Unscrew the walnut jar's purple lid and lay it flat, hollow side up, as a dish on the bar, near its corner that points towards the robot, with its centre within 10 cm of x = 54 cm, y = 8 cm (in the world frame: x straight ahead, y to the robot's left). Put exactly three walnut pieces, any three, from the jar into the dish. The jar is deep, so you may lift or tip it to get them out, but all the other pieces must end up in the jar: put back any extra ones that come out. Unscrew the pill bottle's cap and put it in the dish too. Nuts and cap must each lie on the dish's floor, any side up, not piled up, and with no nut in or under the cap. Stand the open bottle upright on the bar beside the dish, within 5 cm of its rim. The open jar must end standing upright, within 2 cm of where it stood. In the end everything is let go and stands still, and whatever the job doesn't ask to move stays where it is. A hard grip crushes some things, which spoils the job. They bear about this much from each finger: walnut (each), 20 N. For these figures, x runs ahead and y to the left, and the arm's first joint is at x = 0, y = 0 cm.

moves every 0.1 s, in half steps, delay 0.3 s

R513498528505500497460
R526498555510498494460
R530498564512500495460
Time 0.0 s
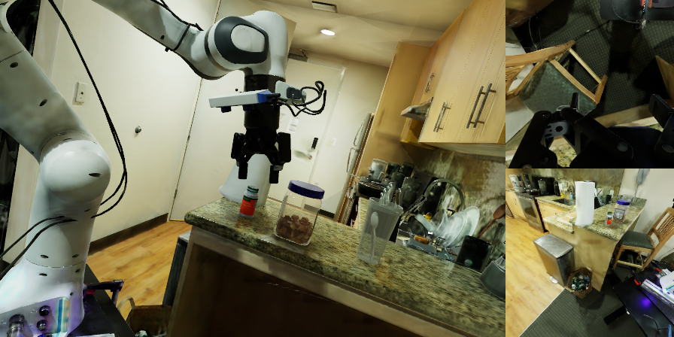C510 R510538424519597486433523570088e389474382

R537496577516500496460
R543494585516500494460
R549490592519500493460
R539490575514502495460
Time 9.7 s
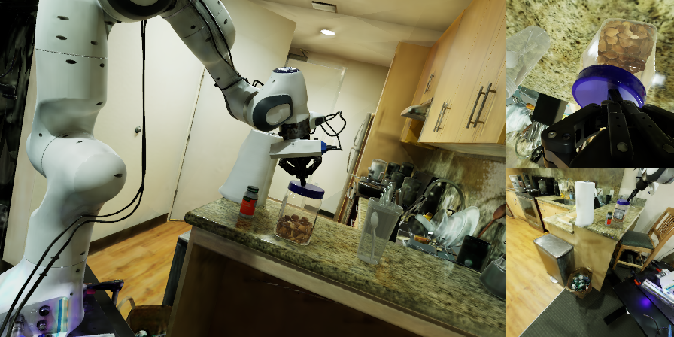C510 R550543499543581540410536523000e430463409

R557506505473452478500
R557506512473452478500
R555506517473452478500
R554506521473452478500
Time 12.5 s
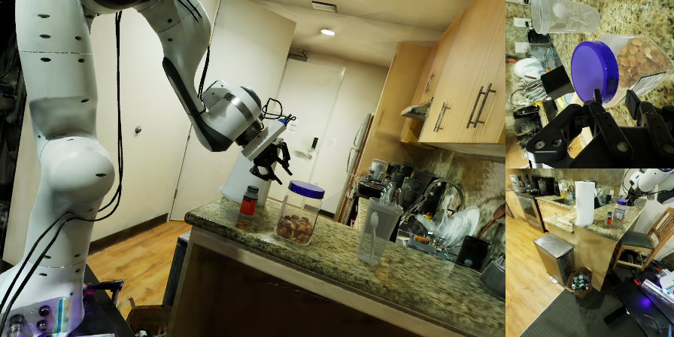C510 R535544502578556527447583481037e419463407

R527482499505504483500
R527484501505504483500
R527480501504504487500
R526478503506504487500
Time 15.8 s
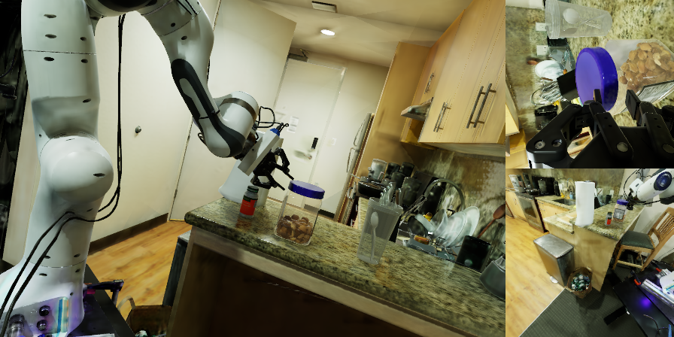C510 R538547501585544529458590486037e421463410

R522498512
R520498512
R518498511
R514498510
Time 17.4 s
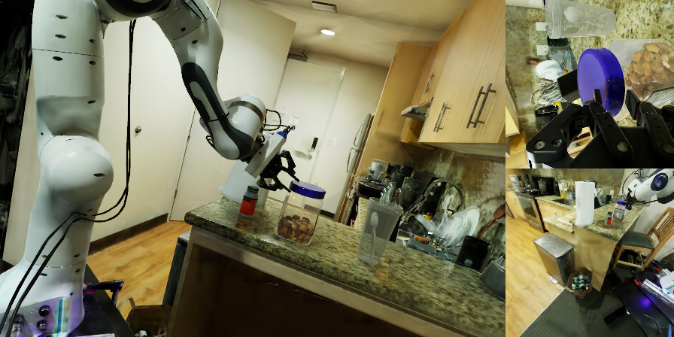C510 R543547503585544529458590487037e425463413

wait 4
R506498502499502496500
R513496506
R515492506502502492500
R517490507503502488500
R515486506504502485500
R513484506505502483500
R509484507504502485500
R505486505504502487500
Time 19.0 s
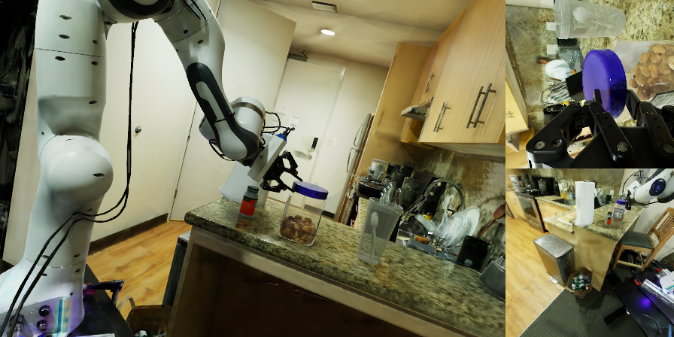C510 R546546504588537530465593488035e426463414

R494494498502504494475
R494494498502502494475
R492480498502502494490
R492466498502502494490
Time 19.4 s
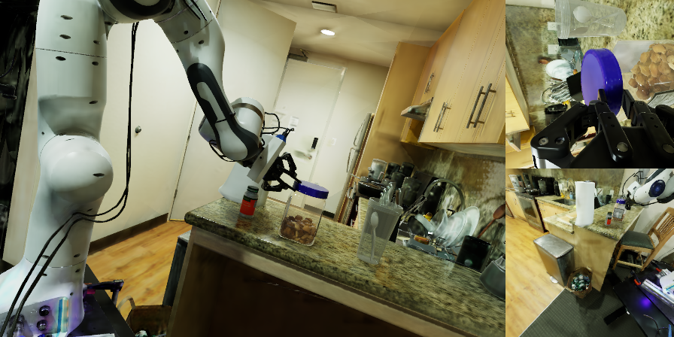C510 R546547504588537530465593489026e426463414

R492454498
R492442498
R492440498
R492442498
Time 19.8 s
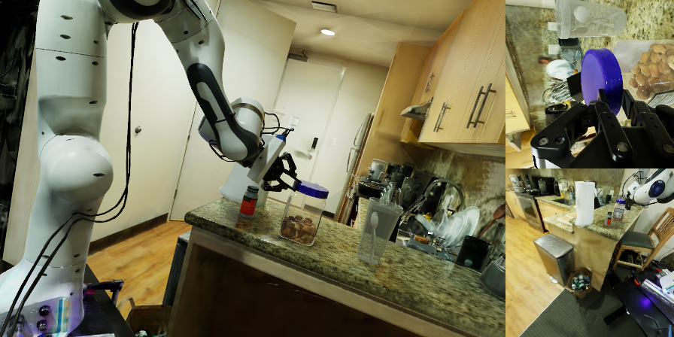C510 R546546504588536530466593489026e426463414

R494454498
R494466498
R494472500
R494480500
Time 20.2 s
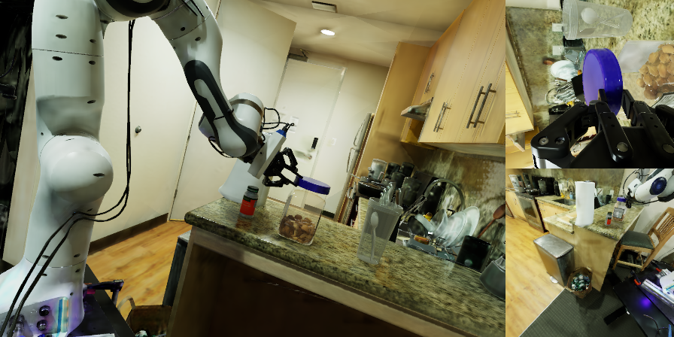C510 R546542504589534530467594490025e424463413

R494482500
R494484500
R494484500
R496490499
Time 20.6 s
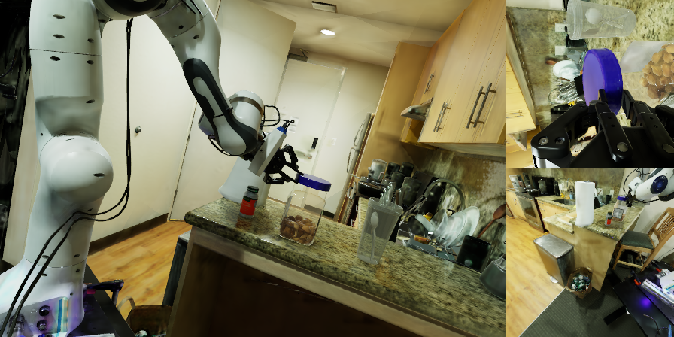C510 R546540504589534530468594490025e423463412

R499496498
hold
R501504498
R501504498
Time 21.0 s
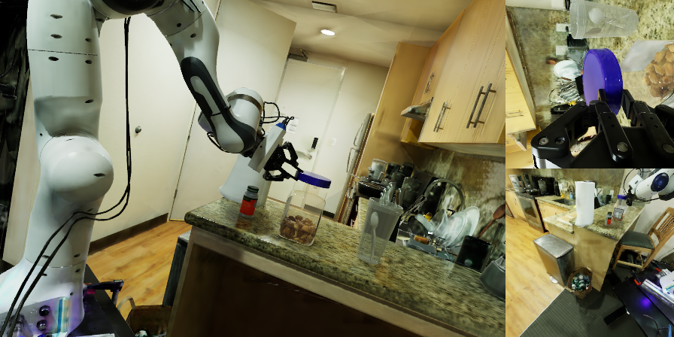C510 R545538504589534530468594490025e423463411

R498504499
hold
hold
hold
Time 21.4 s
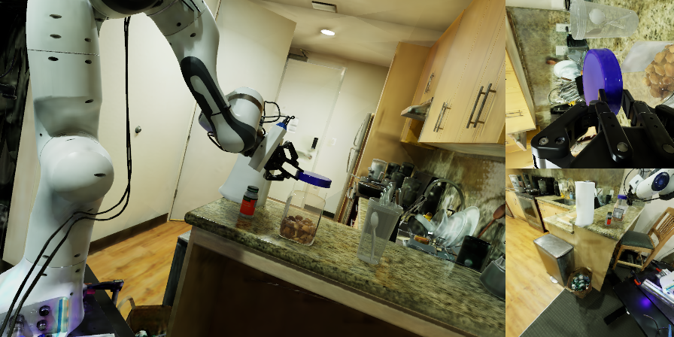C510 R545538504589534530468594490025e422463411

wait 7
R490486499506504510490
R477470500513508520490
R463450500521510531490
R452430499525512536490
R448424494529512537490
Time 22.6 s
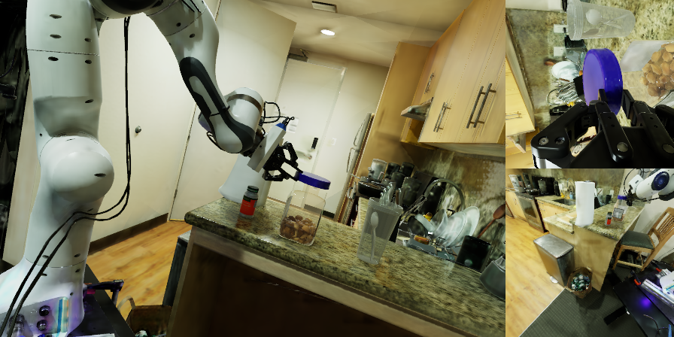C510 R543539504588538529462592493025e421463410

R445428489529512539490
R437442487529512539490
R433454488528512541490
R429472487526516540490
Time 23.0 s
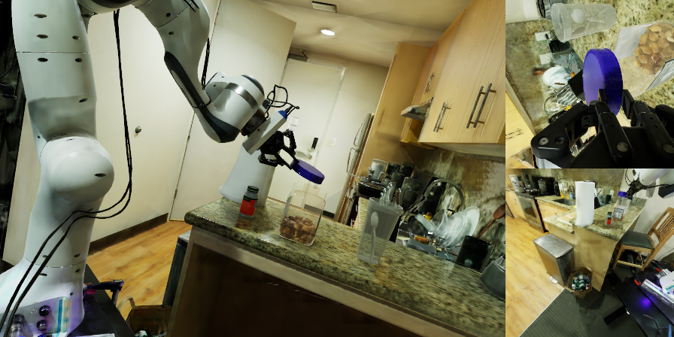C510 R537528505581551529444582510025e416463405

R427484486524518542490
R425498487524520542490
R422506489524522540490
R423518487524524540490
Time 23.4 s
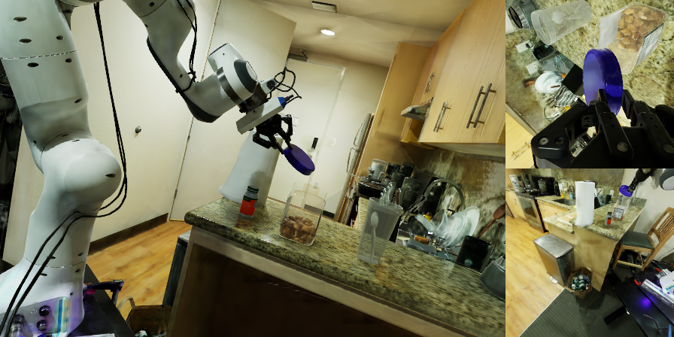C510 R528521505570563533429565527025e411464396

R421526486526526540490
R418532488528530541490
R418534488528530541490
R425532487528530541490
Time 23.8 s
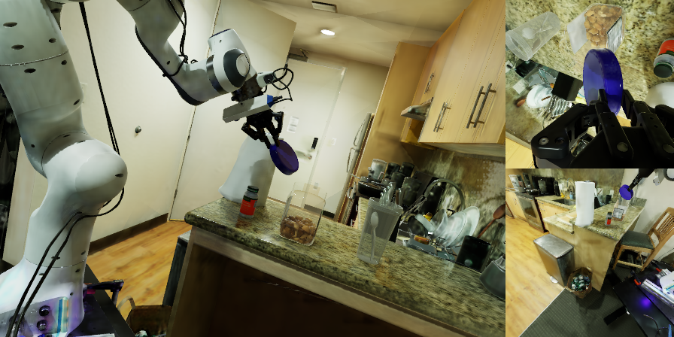C510 R517522505560572536421544543025e410466389

R431532487528530541490
R441532488528530541490
R445534487526530542490
R451538489528526543490
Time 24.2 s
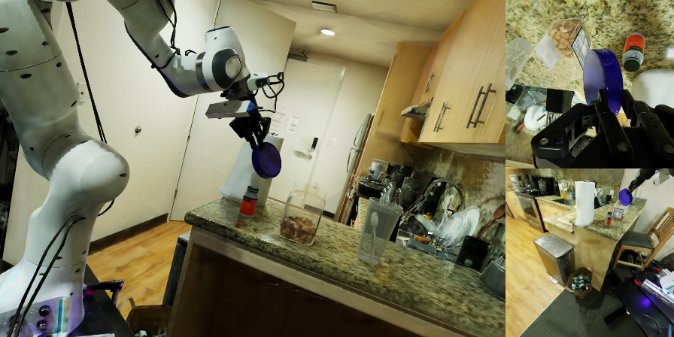C510 R506527505549578540421519558025e408468384

R455542490529522545490
R463546492531518546490
R468546495533516544490
R473550499533516544490
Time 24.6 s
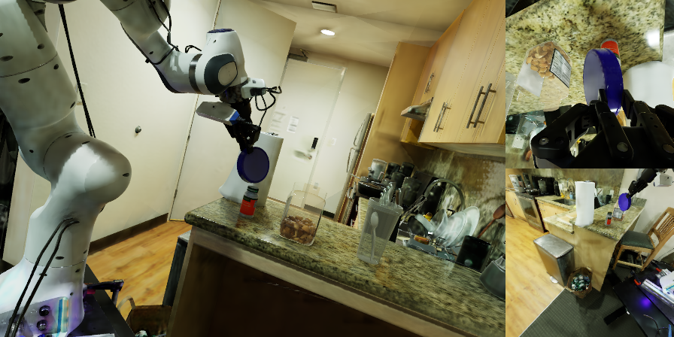C510 R500531505538581545427497568025e409469380

R477552500534514543490
R483552502534512543490
R487552501534512543490
R489550501534510543490
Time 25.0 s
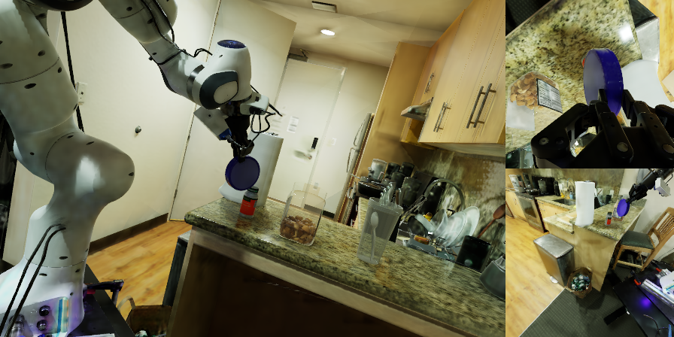C510 R496540504521579557439465571025e415471374

R489546501534510541490
R489544503534510541490
R489542503534510541490
R488540505536510543490
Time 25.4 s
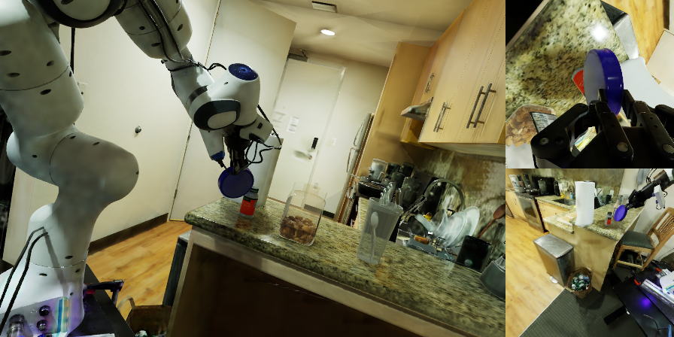C510 R496548504508572569455441567025e426473369

R488536505536510543490
R488534505538510544490
R490528506538510542490
R490514506531506529490
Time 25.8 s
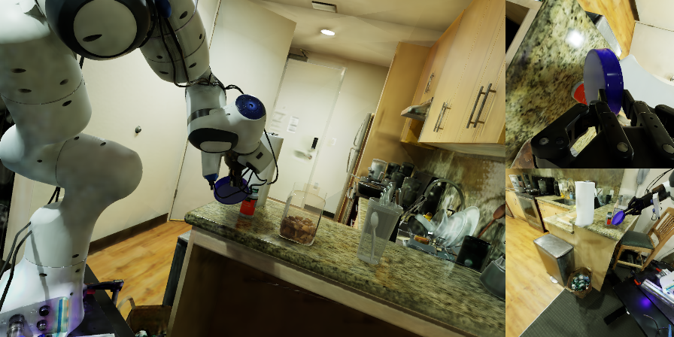C510 R495557504499561580475423558025e439479362

R492508506524504519490
R496502507519504514490e540554469
R501504504514504508490
R503504505509502505490
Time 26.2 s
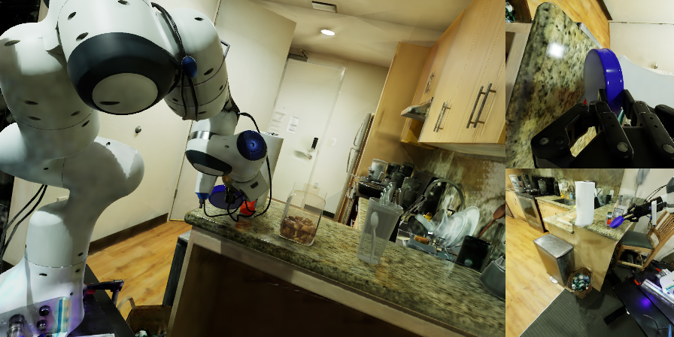C510 R494563504492548587492413548025e451489356

R505504504506502502490
R508506502
R510508503
R510506503
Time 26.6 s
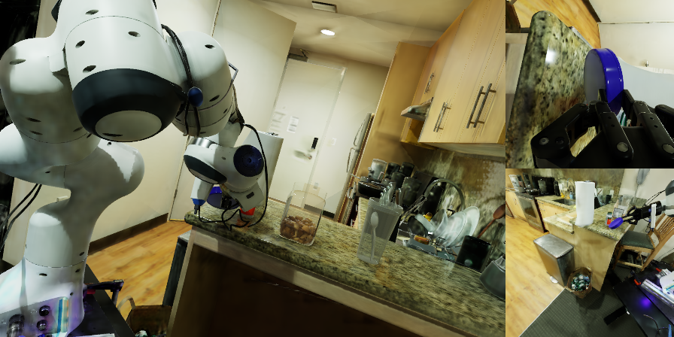C510 R493566504491544589497410544025e456494353

R510502503
R508500502
R510498501
R510498501
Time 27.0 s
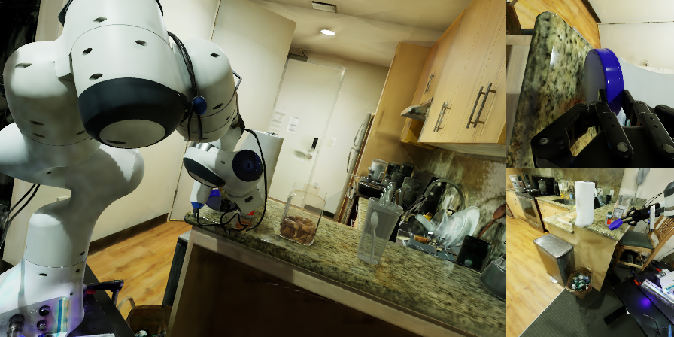C510 R493568505491544589497410544025e457495353

R508498500
R508498500
R508498500
R508498500
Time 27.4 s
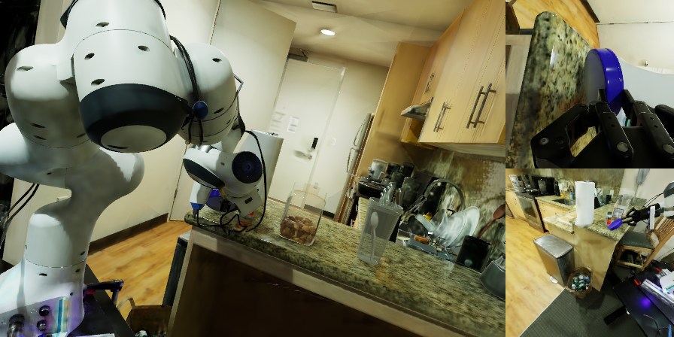C510 R493568505491543590497410543025e458496353

R508498500
R506498500
R504498499
R504496501
R502496501
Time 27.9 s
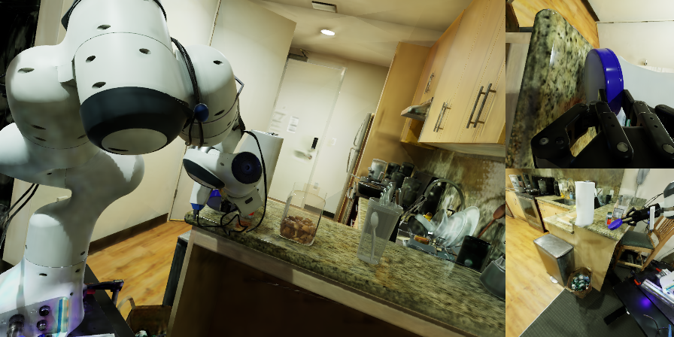C510 R494568505492543590497410543025e459497353

hold
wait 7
R502498501501500498514
R500498500500500500507
R500498500500500500507
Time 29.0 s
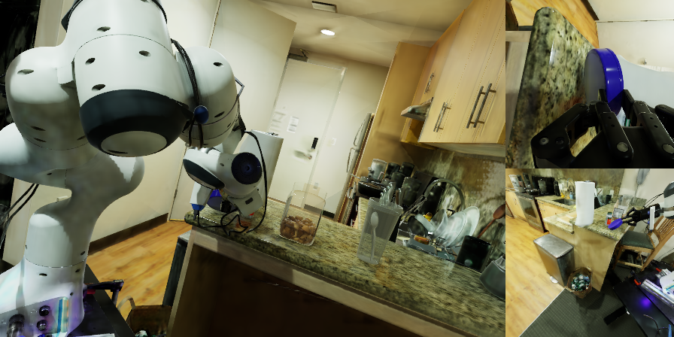C510 R494568505492543590497410543025e459497352

hold
hold
hold
hold
